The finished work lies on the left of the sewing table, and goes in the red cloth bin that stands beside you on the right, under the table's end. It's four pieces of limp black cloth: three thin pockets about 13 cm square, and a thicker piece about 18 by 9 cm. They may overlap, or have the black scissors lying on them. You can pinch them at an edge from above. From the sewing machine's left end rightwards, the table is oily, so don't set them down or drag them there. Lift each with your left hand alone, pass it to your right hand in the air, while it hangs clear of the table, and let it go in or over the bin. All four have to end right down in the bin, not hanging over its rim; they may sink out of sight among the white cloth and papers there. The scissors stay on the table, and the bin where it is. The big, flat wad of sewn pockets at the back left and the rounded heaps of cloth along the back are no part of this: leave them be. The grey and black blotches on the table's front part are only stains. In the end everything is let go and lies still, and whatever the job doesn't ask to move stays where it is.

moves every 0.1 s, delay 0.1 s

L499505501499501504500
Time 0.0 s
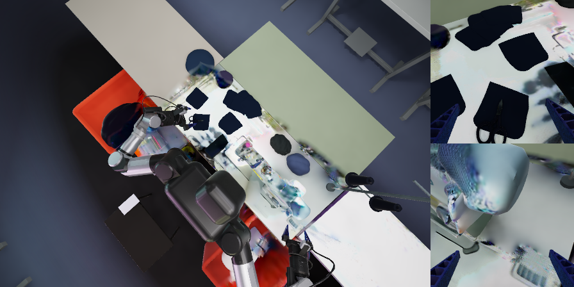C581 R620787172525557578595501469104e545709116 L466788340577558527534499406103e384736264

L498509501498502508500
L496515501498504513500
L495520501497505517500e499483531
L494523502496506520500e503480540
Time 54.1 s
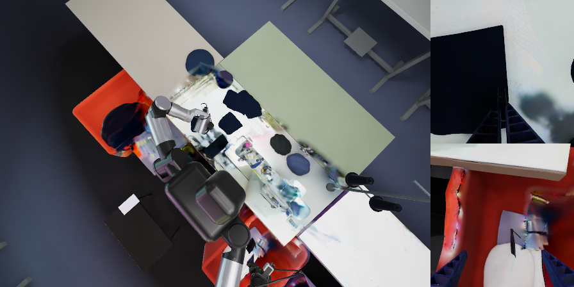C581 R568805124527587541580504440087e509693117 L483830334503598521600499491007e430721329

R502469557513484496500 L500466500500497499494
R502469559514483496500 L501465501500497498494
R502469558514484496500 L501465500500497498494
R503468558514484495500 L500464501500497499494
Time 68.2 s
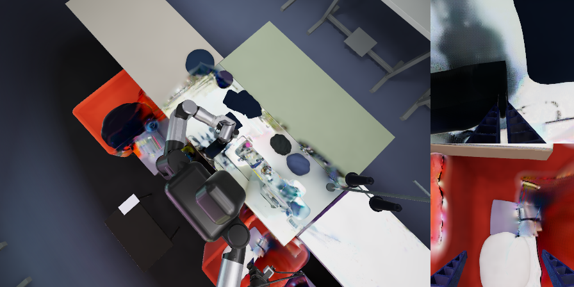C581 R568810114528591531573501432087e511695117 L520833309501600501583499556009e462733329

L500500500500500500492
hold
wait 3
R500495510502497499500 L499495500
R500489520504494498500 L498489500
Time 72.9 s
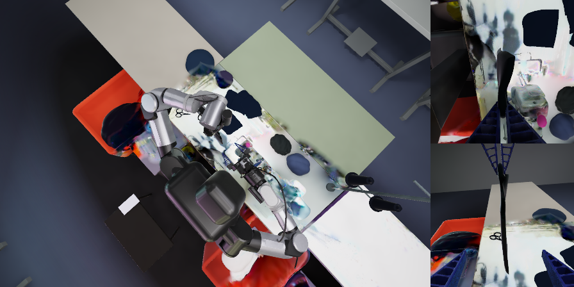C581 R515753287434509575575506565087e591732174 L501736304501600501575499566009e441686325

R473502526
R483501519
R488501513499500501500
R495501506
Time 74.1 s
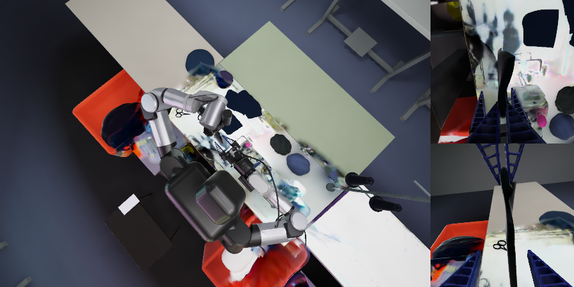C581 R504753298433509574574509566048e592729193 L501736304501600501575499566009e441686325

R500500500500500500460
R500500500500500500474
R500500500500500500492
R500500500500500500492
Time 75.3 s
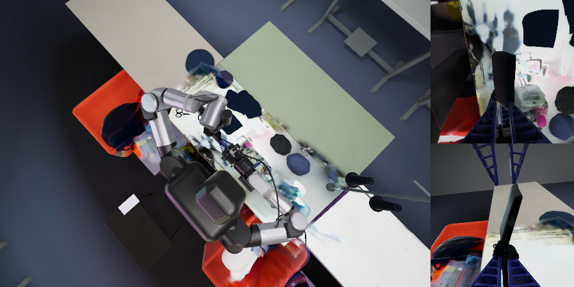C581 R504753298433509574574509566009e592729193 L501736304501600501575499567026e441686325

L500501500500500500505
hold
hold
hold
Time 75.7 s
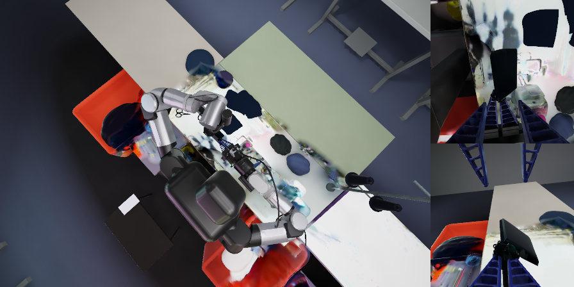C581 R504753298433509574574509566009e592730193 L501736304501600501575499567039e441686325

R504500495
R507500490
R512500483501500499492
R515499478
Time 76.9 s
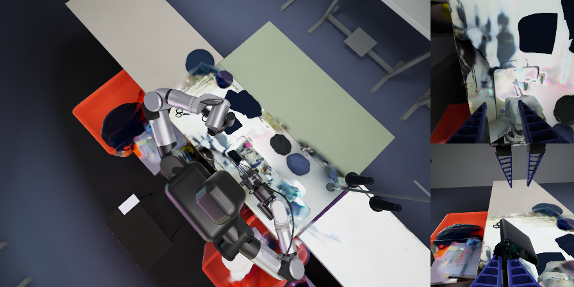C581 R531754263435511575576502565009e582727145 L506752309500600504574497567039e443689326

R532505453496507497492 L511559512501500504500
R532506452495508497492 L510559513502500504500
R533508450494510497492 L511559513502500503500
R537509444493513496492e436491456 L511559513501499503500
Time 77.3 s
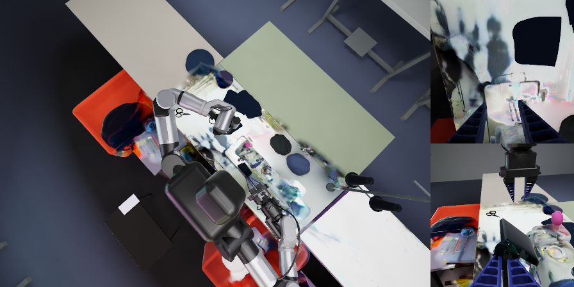C581 R543755245443516580582502558009e569711129 L511776314497600508574497567039e451698330

R540511438491516495492e425495457 L510559513501499503500
R539512438490518495492e427491468 L511559515502499503500e522537503
R531513445490517496492 L509552513502499503500e520537501
R525514448490516498492 L508546510501499503500
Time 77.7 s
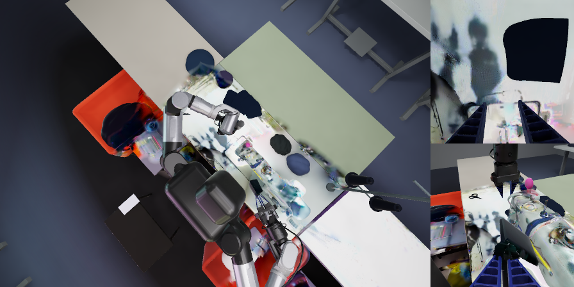C581 R557759222462528588592502539009e543709115 L517800320493599510574498568039e460710331

R521516447490515499492 L507536510
R518519446489515499492 L505530509501500502500
R514521446489516500492 L503520508
R511522446488516501492 L502513505
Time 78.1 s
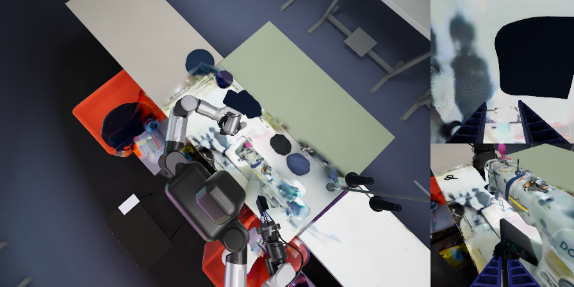C581 R565766200483542589599505516009e524703113 L520815323491599511573499568039e465719331

R508524446488515502492 L501506504
R505525446488515502492 L500502502
R502527446487515503492 L500500502
R501528446487515503492 L500500502
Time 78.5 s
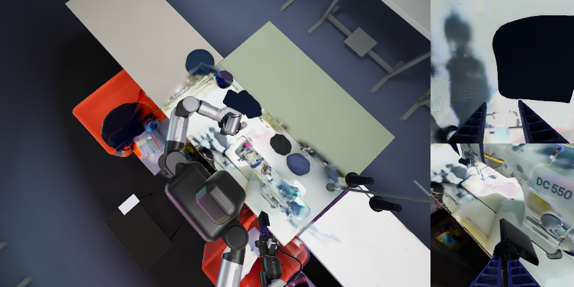C581 R569776178501557582599508493009e512698115 L520817324491599511573499568039e467721330

R499529447488515503492 L500500502
R498529447488516504492 L500500502
R498528447487515504492
R498528446487515504492
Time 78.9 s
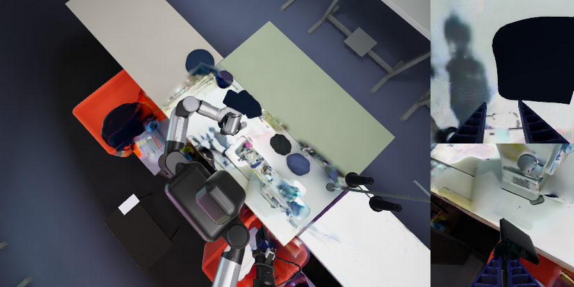C581 R569788156515571569595509469009e507695118 L520817324490599512573499568039e467721330

R498528446488515504492
R497528446488515504492
R497526451488514504492
R497523456489512503492
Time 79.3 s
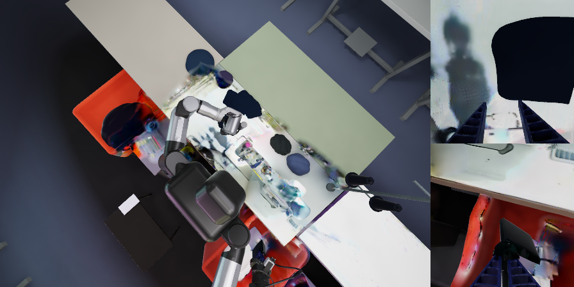C581 R569800134525583550585507447009e506694118 L520817324490599512573499568039e467721330

R497519464492510503492
R498517469493509503492
R499513476494506502492
R498510481495504501492
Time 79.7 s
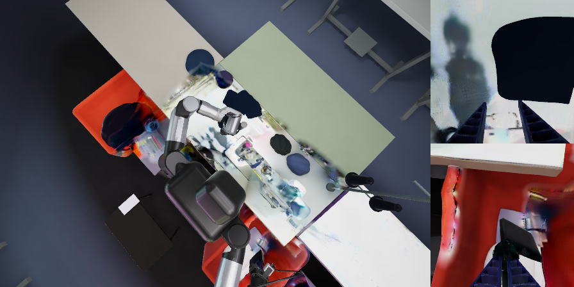C581 R568808119528589536576503435009e509695117 L520817324490599512573499568039e467721330

R499507486497503501492
R499505491498502501492
R500502495
R499501498
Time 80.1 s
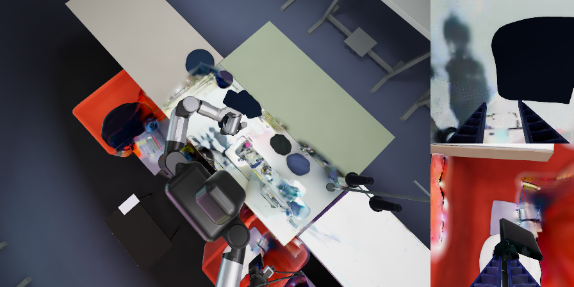C581 R568810115528591531573501432009e510695117 L520817324490599512573499568039e467721330

hold
hold
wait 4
R500500500500500500540 L499513500
R500500500500500500540 L499525500
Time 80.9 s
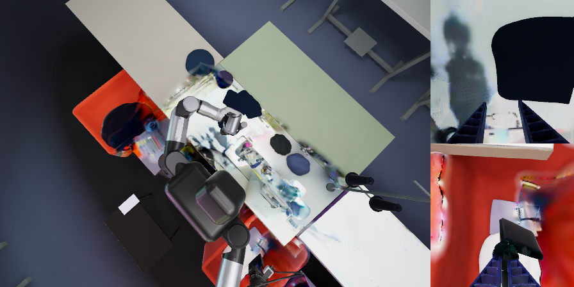C581 R568810114528591531573501432013e510695117 L521818324491599512573499568039e467721330

R500500500500500500540 L496532499
R500500500500500500540 L497531499
R500500500500500500536 L497525500
R500500500500500500521 L498518500
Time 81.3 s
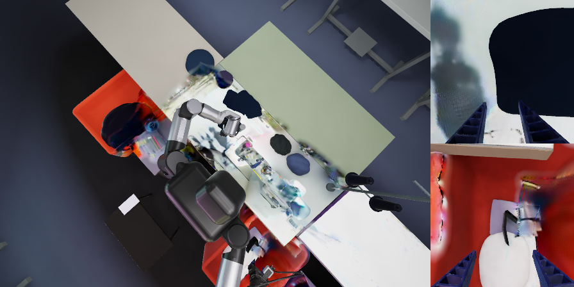C581 R568810114528591531573500432073e510695117 L520829324491599512573499568039e469727329

R500500500500500500507 L498511501
L498508500
L499504501
L499502500
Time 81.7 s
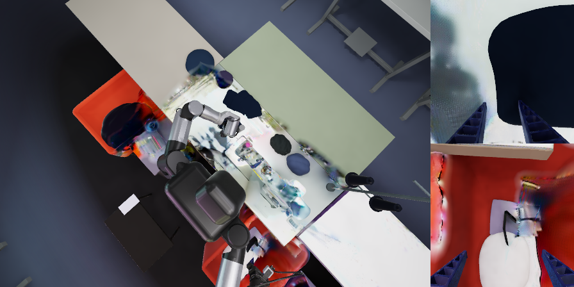C581 R568810114528591531573500432087e510695117 L520833324491599512573499568039e470730328

L499502500e498505499
L499501500
L498502499
L498501499
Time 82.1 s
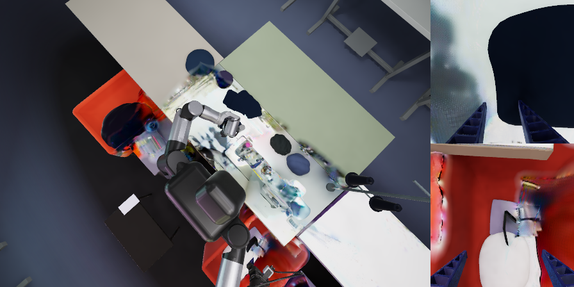C581 R568810114528591531573500432087e510695117 L520834324491599512573499568039e469731328

L498501499
L498501499
L498501499
L498501500
L498501500
L498501499
L498501499
L498501499501501500460
L498501499501500500460
L498501498500500501476
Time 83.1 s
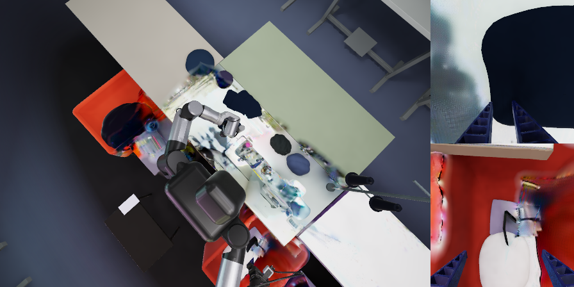C581 R568810114528591531573501432087e510695117 L520834324491599513574498568017e469731328

L500502501500500500492
L500501501500500500493
L500501501500500500493
hold
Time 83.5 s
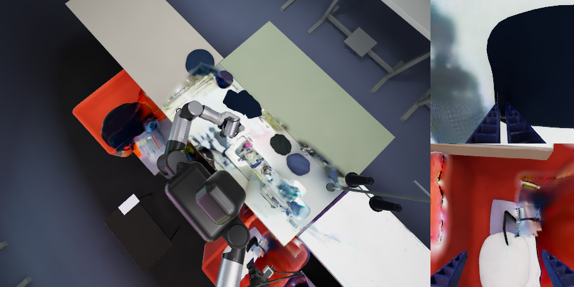C581 R568810114528591531573501432087e510695117 L520834324491599512574499568009e469731328

hold
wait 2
R500495510502498499500 L500496501
R501490520505495499500 L500490501
R501482534508490498500 L500480501
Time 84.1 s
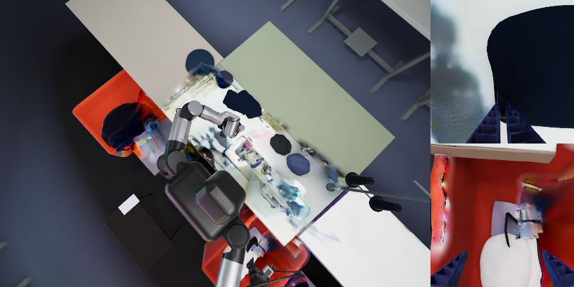C581 R568809117528590534575502434087e509695117 L519833324490599512574499568009e469730328

R502476543510488497500 L503473501
R502471552512486496500 L504467501
R503469557513484495500 L504463501500501498493
R502468558514484496500 L504461502
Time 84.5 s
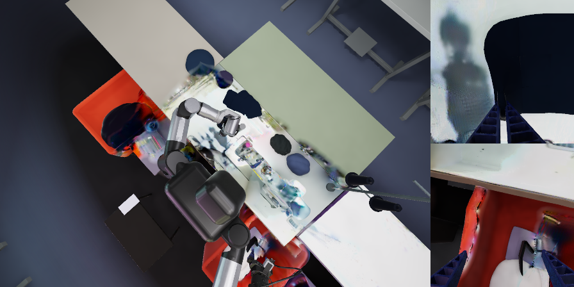C581 R568799136523582552586507450087e507694118 L519822323490599511573500568009e467724330

R502468558514484496500 L503461502
R503469558514483495500 L503461500e491488502
R502468559514483495500 L503461500500500498493e490490502
R501468559513483496500 L501463498
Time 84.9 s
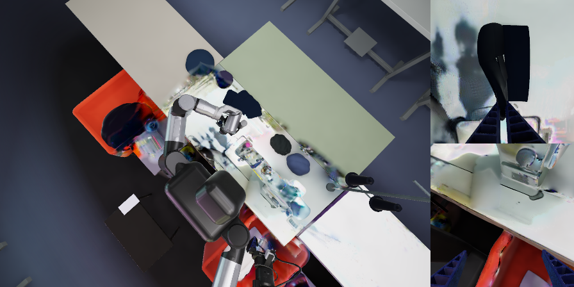C581 R569786160513568572596510474087e508695117 L519807323491599511574500568009e463717331

R500468559513483496500 L500462500
R498470560514483496500 L499459497500501498493
R496471560514483497500 L497458496
R492472560513482498500 L495456495500501497493
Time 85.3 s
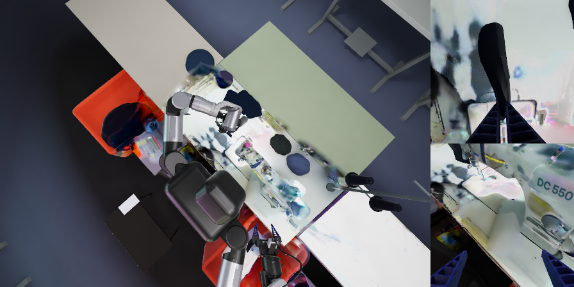C581 R568773184496552585600507500087e515699115 L517792321492599509573500568009e459711331

R488473560513482498500 L494453492499501497493
R484476560513483499500 L489449490499501497493
R480479560512483501500 L487446487499501496493
R475482559511482502500 L485445486500500496493
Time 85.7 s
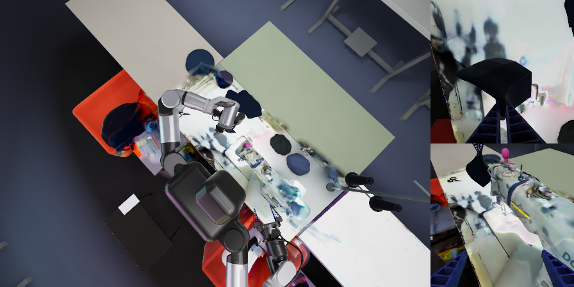C581 R563763209475536590597503526087e531705114 L512772317494600505574501567009e452702331

R471485557510482502500 L484446484500500496493
R467488555509483503500 L486451486500501497493
R465490554508484504500 L487455488500501497493
R464492554507485504500 L489462490500500497493
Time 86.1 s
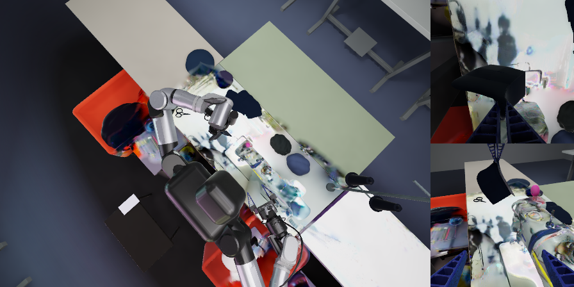C581 R551757234452522585587501549087e556710120 L505752309497600502574501567009e445693328

R464493553506486504500 L491467493500500497493
R463495555505488503500e545546544 L494475495
R459493566506488503500e542566553 L496480497e492487493
R455493570506489502500e541563562 L497487498e492488494
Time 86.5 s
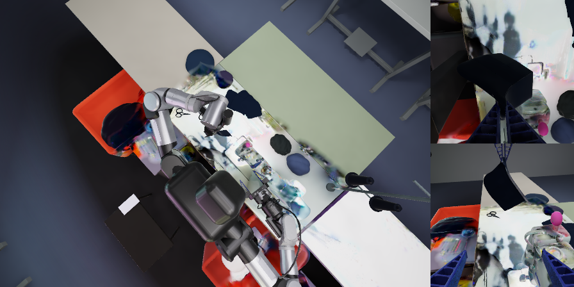C581 R541755251440514579580502560087e575715135 L501740305499600500575500566009e442689326

R453493569504491501500e539550570 L498490500501499498493
R459494556503493500500e530531562 L499495500
R471494537502496500500e518514545 L501497501
R487499520 L501498501
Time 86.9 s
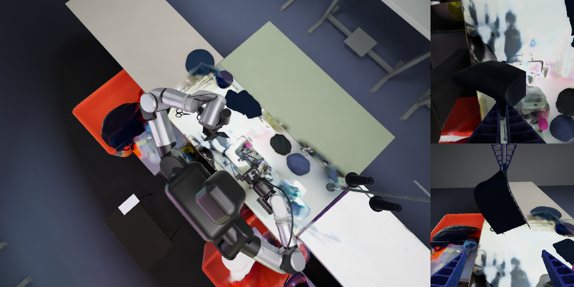C581 R527753273434509574575500567087e586732154 L500737304500600500574500567009e440686325

R492499512 L501498502
R496500506 L501498502e497495497
R498500501 L501498501e497495497
hold
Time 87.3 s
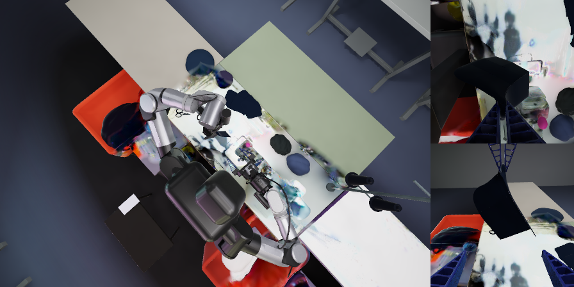C581 R524753278433509574574500567087e588733161 L500737305501600501574499567009e440685324

hold
hold
hold
R498499507503500497500
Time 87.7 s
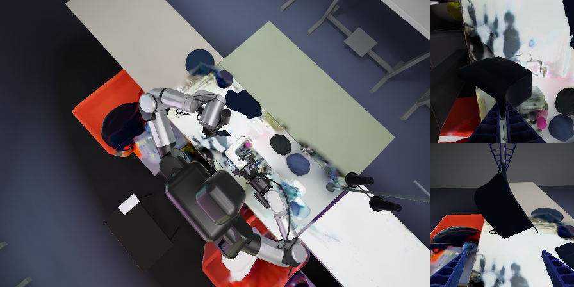C581 R524753277433509574574500567087e588733161 L500737305501600501574499567009e440685324

R496499515506499494500
R492499524509499491500
R490500532511499488500
R483500536511498487500
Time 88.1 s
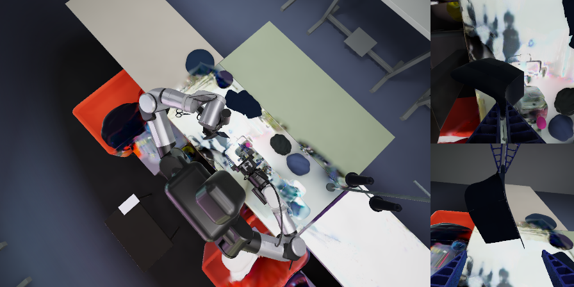C581 R522753285434509574573485567087e590735169 L500737305501600501574498567009e439685324

R479500539510498488500
R478500531507498492500
R480501524504499495500
R486501516502500497500
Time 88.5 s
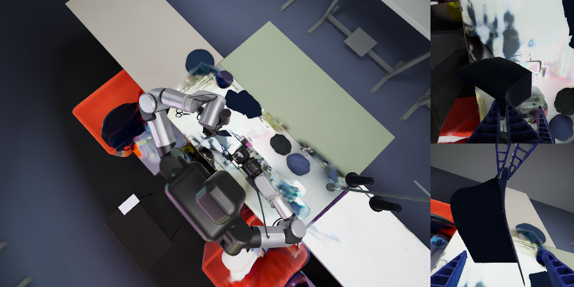C581 R514753299433509574568466565087e591735186 L500737305501600501574498567009e439685324

R490501511
R496501505
hold
hold
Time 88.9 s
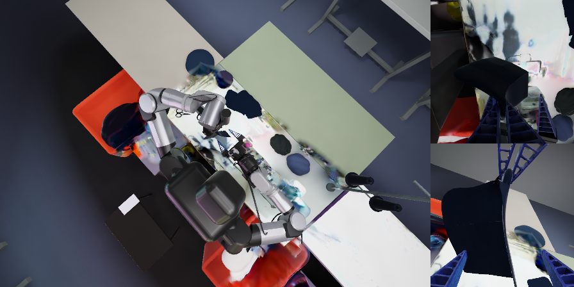C581 R510753303433509574567464565087e591732193 L500737305501600501574498567008e439685324

hold
hold
R500500500500500500460
R500500500500500500460
